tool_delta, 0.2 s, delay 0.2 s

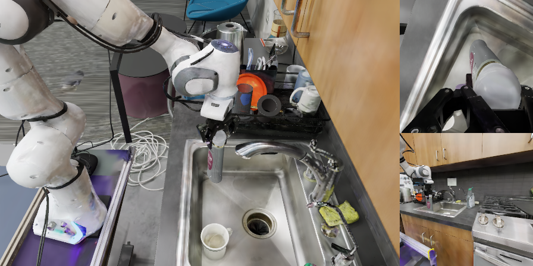R 55 676 694, -2 100 2, 90 1 43, 50. Camera 794, 0 67 74, 100 0 0

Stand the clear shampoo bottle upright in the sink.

R497506529499497503459
